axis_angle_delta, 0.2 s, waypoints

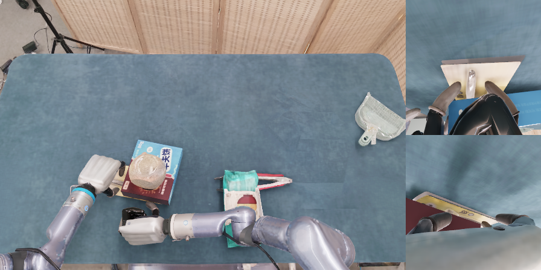R 307 176 42, 55 33 -77, -51 86 0, 61, tips -8 83 130, -21 135 144, -23 82 89, -39 73 79, -55 74 71. L 398 243 17, -9 -46 -88, 98 -19 0, 35, tips 23 88 120, 45 120 139, 34 79 81, 48 76 68, 58 78 49. Camera 213 0 831, 38 -1 -92, 0 -100 1

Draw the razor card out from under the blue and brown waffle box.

right position: 0.3 0.3 -0.3; rotation: 0.48 -0.74 0.47 0.1; gripper: 6.0
left position: 0.0 -0.1 -0.5; gripper: 3.3
